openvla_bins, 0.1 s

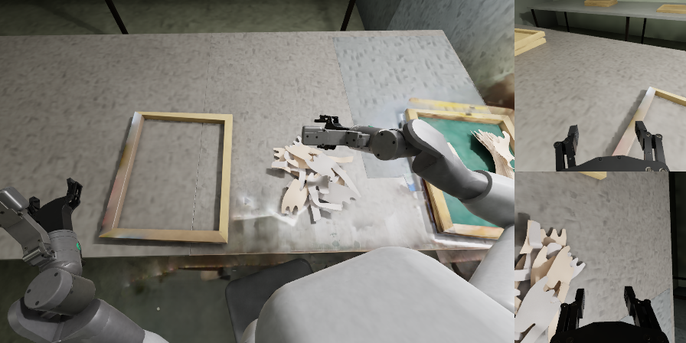R 175 -117 692, -39 -26 88, 2 -96 -27, 49. L -458 46 538, -55 -60 58, 82 -51 25, 72. Camera 791, 0 -45 -89

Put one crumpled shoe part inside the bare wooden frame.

129 134 127 131 138 112 152 121 134 123 128 125 124 255
